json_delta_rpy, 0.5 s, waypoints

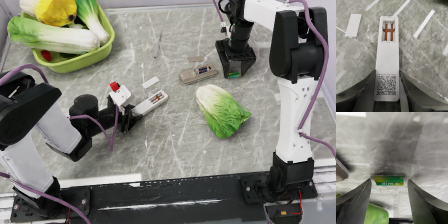R 402 -264 17, -2 0 -100, 9 -100 0, 60. L 264 77 23, 55 -79 -29, -82 -57 0, 35. Camera -130 9 715, 48 -4 -87, -8 -100 0

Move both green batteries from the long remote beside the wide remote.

{"right": {"position": {"x": -2.2, "y": -1.1, "z": 41.3}, "rotation": {"roll": 0.5, "pitch": -4.8, "yaw": -0.3}, "grip": 0.72}, "left": {"grip": 0.23}}
